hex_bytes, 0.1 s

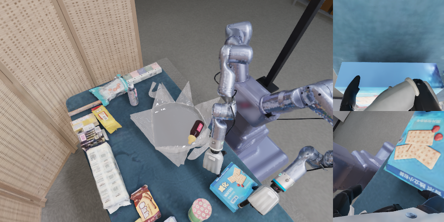R 267 897 329, 73 63 25, -19 54 -82, 87, tips -21 82 132, -38 155 137, -36 84 91, -54 79 83, -68 78 71. L 353 928 185, -38 83 41, -73 1 -68, 88, tips 20 78 135, 30 155 142, 30 73 86, 44 80 72, 60 82 59. Camera 1007, 0 82 58, 100 0 0

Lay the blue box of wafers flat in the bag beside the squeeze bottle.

7A574472D78B8708960078008008008008008008008008008008008008008008006B98AE7FA88F7F98AC059800800800800800800800800800800800800800800800
